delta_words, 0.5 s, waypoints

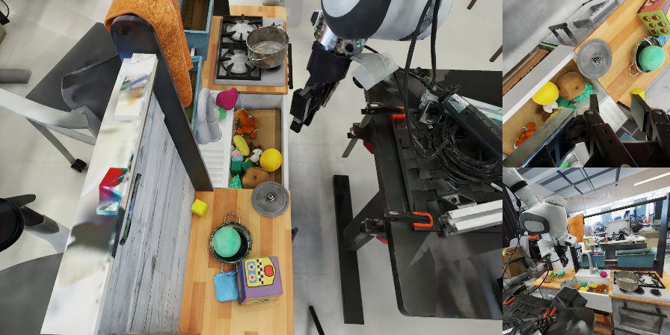R 103 552 381, -26 90 -34, -59 -43 -69, 40. Camera 775, 0 89 45, 100 0 0

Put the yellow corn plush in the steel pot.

R left 100 down 163 away 134 tipnear 4 cw 30 tipleft 9 open 1
